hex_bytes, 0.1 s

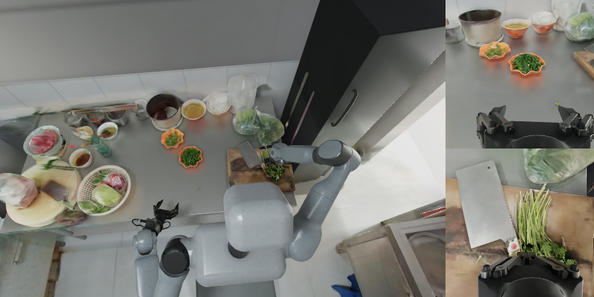R 254 1340 632, -5 97 26, 98 1 17, 2. L -314 1239 358, 16 57 80, 98 -1 -19, 89. Camera 1430, -2 87 48, 100 2 0

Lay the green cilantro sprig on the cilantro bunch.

7F5819824800800800FE4800800800800800800000
